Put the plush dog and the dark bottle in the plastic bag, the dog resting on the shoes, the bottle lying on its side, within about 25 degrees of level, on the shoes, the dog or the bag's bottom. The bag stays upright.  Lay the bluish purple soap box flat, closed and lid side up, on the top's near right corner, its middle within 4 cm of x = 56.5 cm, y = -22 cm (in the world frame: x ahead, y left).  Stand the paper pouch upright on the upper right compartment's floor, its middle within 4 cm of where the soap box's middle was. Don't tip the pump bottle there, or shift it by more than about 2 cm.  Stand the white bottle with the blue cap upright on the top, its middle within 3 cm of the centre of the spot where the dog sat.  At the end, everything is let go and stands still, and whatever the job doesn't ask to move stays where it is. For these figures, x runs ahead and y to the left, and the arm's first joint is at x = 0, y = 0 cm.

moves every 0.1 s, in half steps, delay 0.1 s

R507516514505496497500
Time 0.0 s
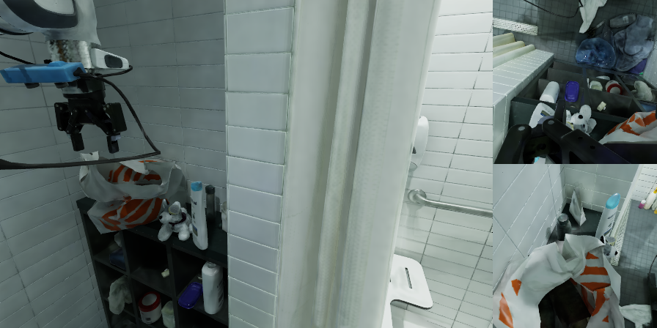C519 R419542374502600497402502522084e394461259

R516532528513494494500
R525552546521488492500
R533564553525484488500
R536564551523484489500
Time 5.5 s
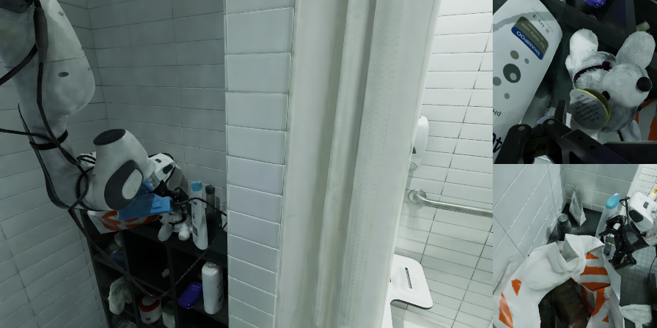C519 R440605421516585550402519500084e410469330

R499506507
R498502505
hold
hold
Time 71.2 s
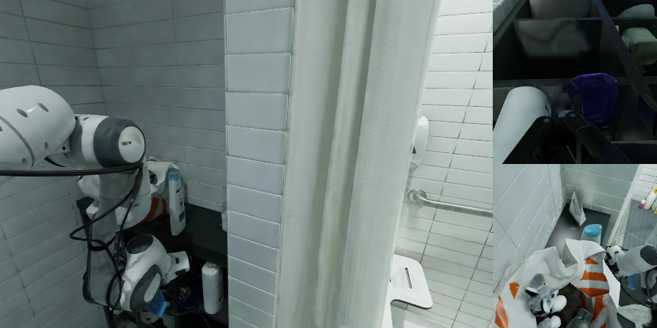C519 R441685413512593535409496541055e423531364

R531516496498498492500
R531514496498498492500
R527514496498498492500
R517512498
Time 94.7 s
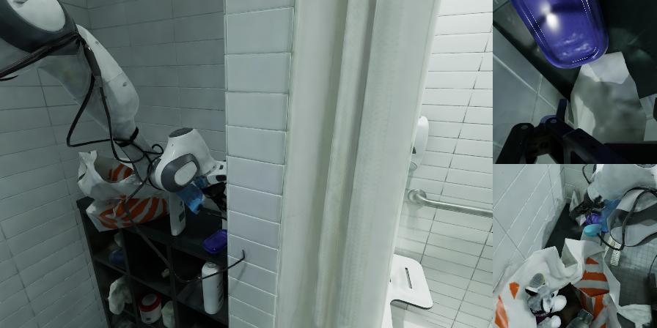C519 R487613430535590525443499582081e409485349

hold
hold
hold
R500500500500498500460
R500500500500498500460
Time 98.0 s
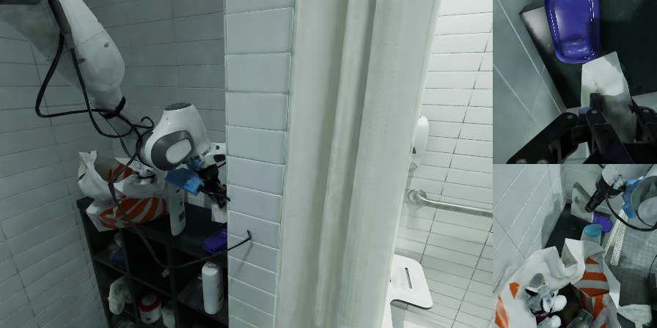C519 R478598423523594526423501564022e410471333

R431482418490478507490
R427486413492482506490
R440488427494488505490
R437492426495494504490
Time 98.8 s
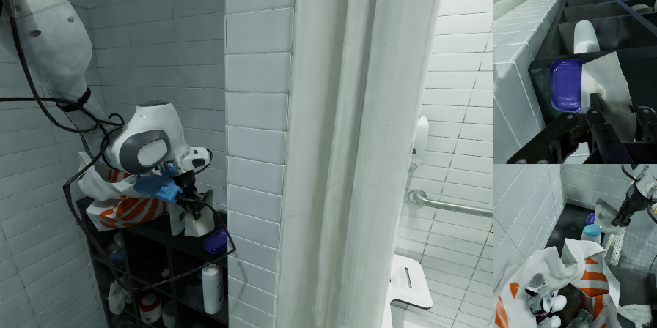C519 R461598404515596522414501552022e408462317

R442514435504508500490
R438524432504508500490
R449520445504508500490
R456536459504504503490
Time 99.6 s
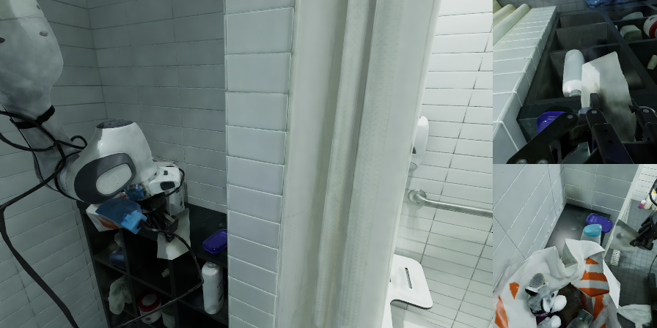C519 R445608390513596523415499552022e407461314

R501586497
R502598504501498497490
R504584507
R500590513500498500490
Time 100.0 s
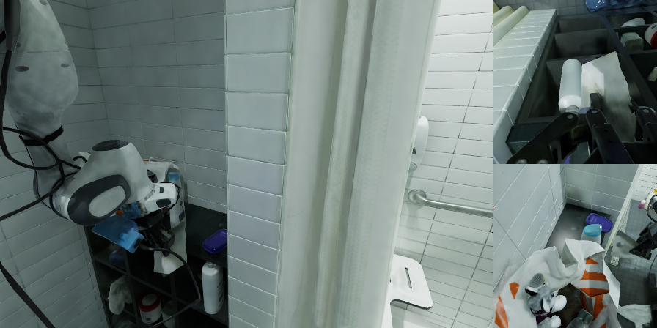C519 R443619388513596523413500550022e411466324

R500594518500496500490
R499602521
R502586517502496499490
R500592518502494499490
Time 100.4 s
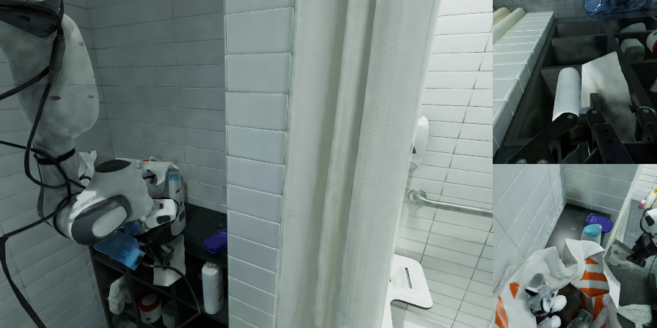C519 R441630389513597523412500548022e417473335

R499596516502494499490
R497604517500494500490
R501588515
R499594516502494499490
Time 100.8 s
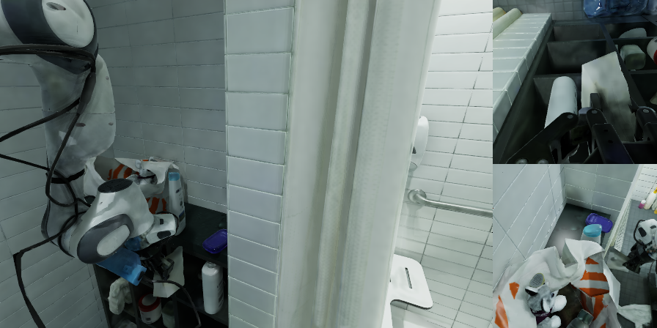C519 R439642390512597523411500546022e421483344

R499596516502494499490
R497606517502492499490
R498590514502494499490
R502592523505494497490
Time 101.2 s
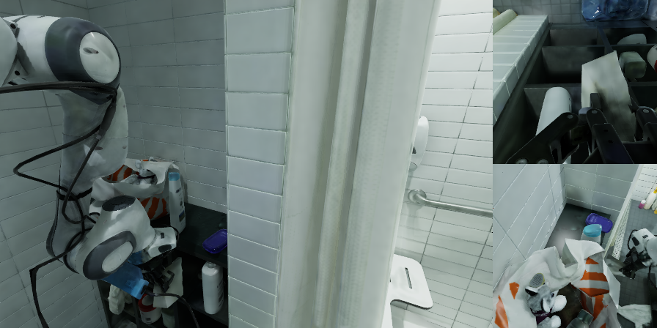C519 R437654391510597523410500543022e424494352

R505594533506494495490
R507602541506494495490e498612550
R507582532506496495490
R516574546510498493490
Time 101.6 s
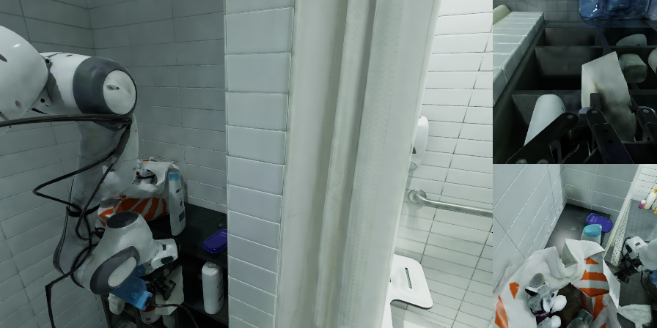C519 R436665394510596525409499541022e426506357

R527568560514500491490
R531562567514502491490
R536558578515502490490
R539554579517502489490
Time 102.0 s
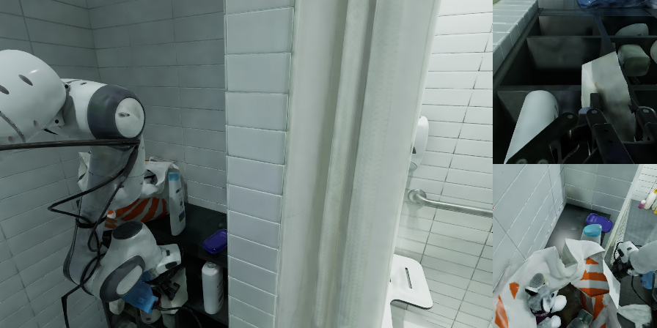C519 R438673402511595530409498541022e427516361

R539548575516504488490
R531540554513504489490e470564521
R525540543511504490490
R522538536509502491490
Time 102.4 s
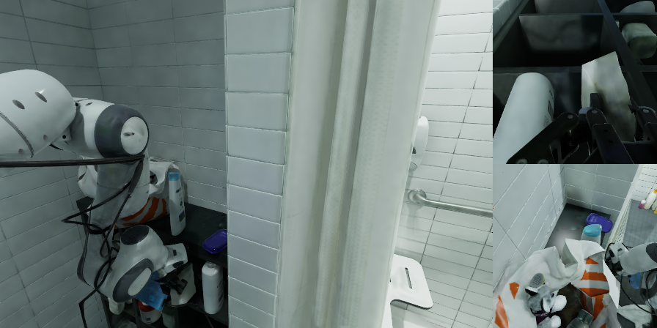C519 R442677412515592536409498542022e427524363

R520536532508502494490
R520532528508502494490
R520530523506502495490
R517524516506502495490
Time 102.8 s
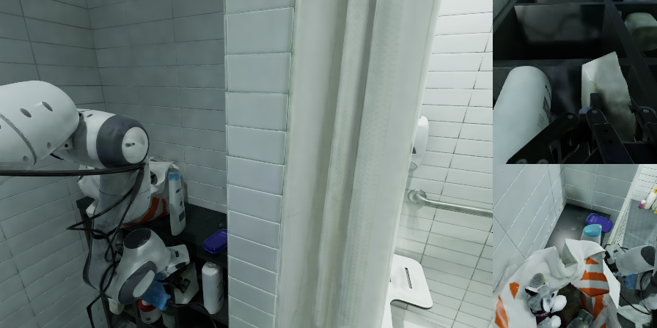C519 R443681417516591538409498542022e426529364

R515526513505502496490
R513526509505502496490
R513528509504500494490e471538510
R513528509504500494490e471538510
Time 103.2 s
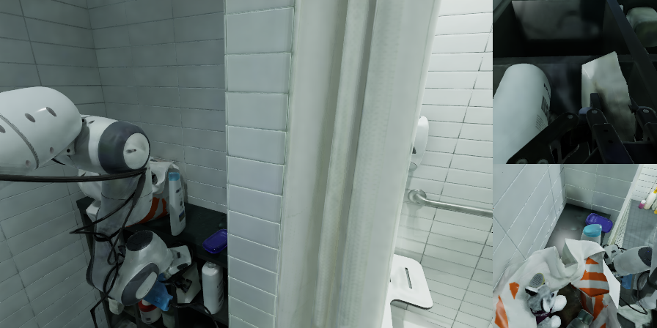C519 R444683419517590539410498543022e426532364

R510524506504500494490
R507518505
R506514504
R508510503
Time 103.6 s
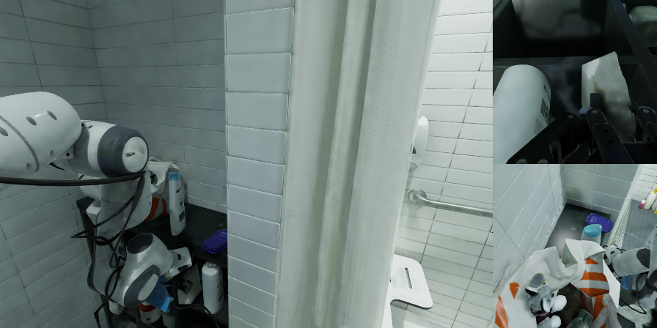C519 R445684419518590540410499543022e424534364

R509510500
R509510500
R506510499
R502508499
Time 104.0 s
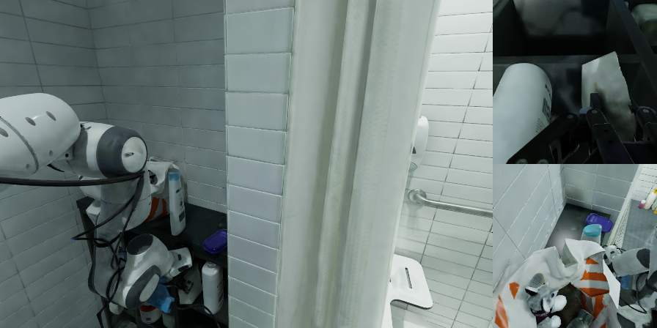C519 R446685420519590540410500543022e423535365

R501504502
hold
hold
hold
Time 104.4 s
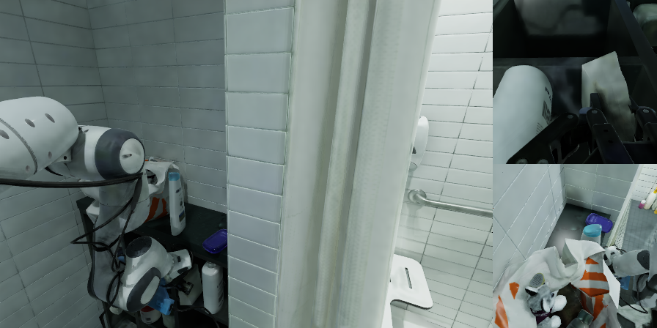C519 R446686420520589541410500543022e422537365

hold
hold
hold
hold
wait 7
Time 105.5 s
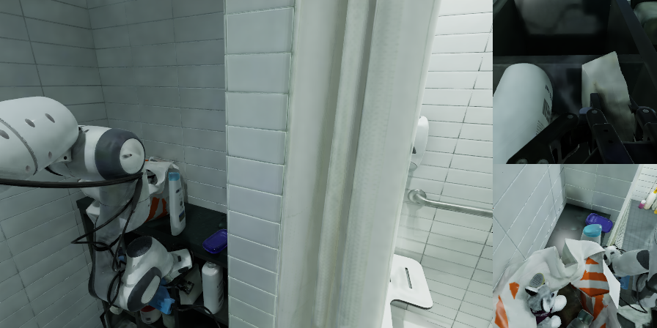C519 R446686420520589541410500543022e422537365

hold
R496500497
R496500497
R496500497499500503538
R496500497499500503538
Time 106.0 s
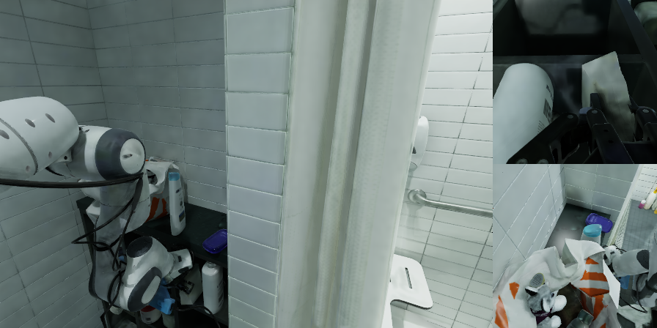C519 R446686420520589541410500543022e422537365

R496500497501500502538
R496500497500500500529
R497498499500500500520
R497498499500500500511
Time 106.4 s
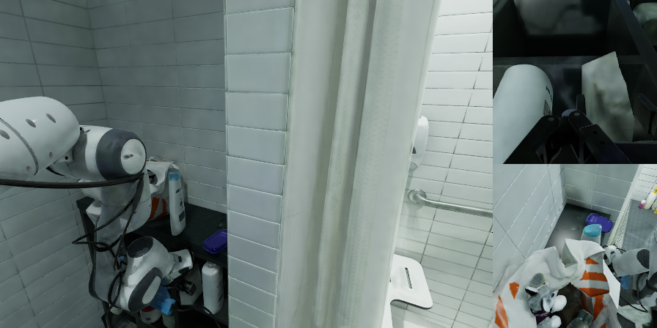C519 R446686420519589541409500543053e423537365

hold
hold
hold
hold
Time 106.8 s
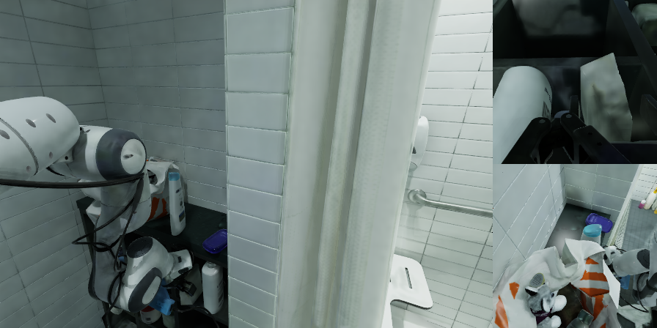C519 R446686420519589541410499543060e423537365

hold
hold
hold
hold
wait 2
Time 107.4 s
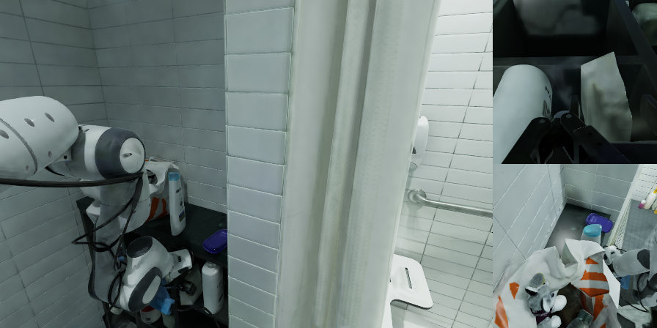C519 R446686420519589541409500543060e422536365

R493492481495500503500
R484482463491500504500
R472468442486500507500
R465456428480500510500
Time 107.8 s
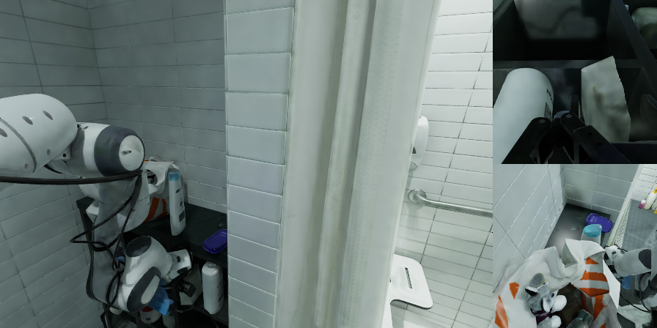C519 R445685417518590540409500542060e422534365

R468460438482500509500
R458446427480500510500
R450434415477500511500
R448434416478500511500
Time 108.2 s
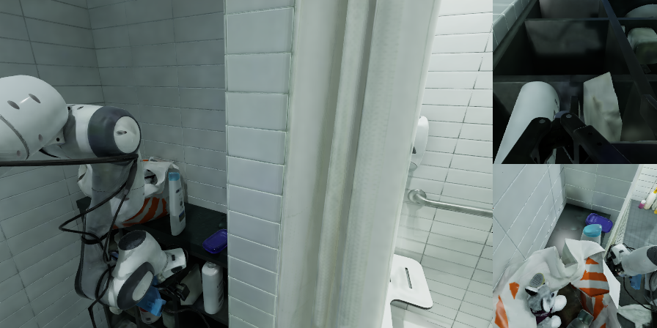C519 R441679408516593533409501542060e421525364

R452434423479500512500
R464452449486500509500
R475470472490502507500
R483486488494500505500
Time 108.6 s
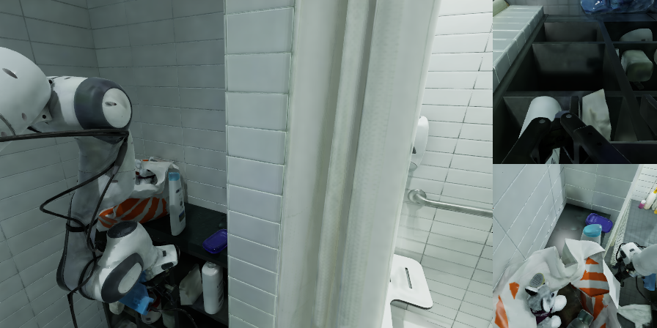C519 R436671397513596526409501542060e420513362

R488496497
R490502503
R491504504
R493502508
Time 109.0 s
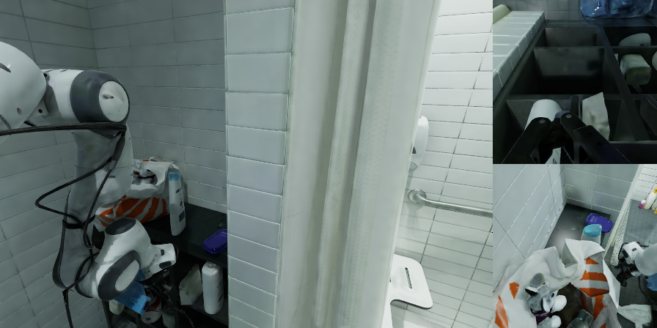C519 R435670396512596524409501543060e419511361

R497500508
R502500508
R505502506
R507502505
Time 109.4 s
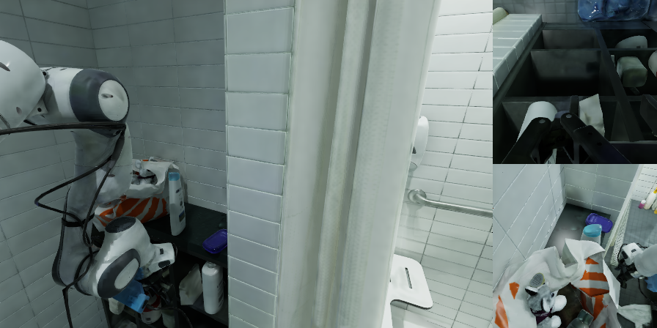C519 R434670396511597523409500543060e419510361

R505504502
R503504501
R500504500
hold
